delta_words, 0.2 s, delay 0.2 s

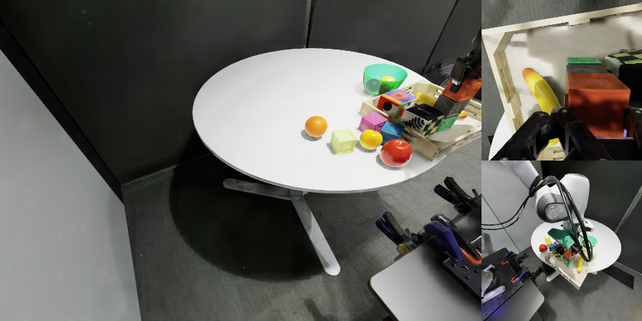R 616 384 625, 0 100 0, -96 0 -27, 49. Camera 529, -6 71 70, 100 8 0

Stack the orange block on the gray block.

R left 2 away 1 tipaway 0 close 40
